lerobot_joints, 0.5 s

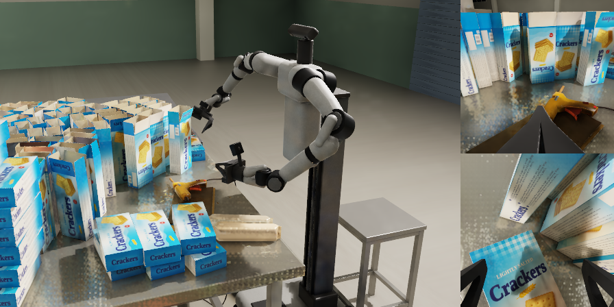R joints -17 87 -60 -51 46 -69 -37, 282 -543 162, 63 46 -62, 77 -50 41, 90. L joints -17 70 -60 -107 42 -43 -22, 381 104 208, 48 -88 0, -88 -48 -1, 0. Camera 919 1697 871, -32 -88 -34, -94 35 0
{"right_j1.pos": -16.6, "right_j2.pos": 86.7, "right_j3.pos": -60.1, "right_j4.pos": -51.4, "right_j5.pos": 46.3, "right_j6.pos": -69.3, "right_j7.pos": -37.4, "right_grip.pos": 100, "left_j1.pos": -17.4, "left_j2.pos": 70.4, "left_j3.pos": -59.7, "left_j4.pos": -107.3, "left_j5.pos": 42.1, "left_j6.pos": -42.8, "left_j7.pos": -22.2, "left_grip.pos": 0}

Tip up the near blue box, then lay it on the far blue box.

{"right_j1.pos": -3.3, "right_j2.pos": 80.2, "right_j3.pos": -45.1, "right_j4.pos": -51.6, "right_j5.pos": 84.0, "right_j6.pos": -67.6, "right_j7.pos": -74.3, "right_grip.pos": 100, "left_j1.pos": -17.4, "left_j2.pos": 70.4, "left_j3.pos": -59.7, "left_j4.pos": -107.3, "left_j5.pos": 42.1, "left_j6.pos": -42.8, "left_j7.pos": -22.2, "left_grip.pos": 0}
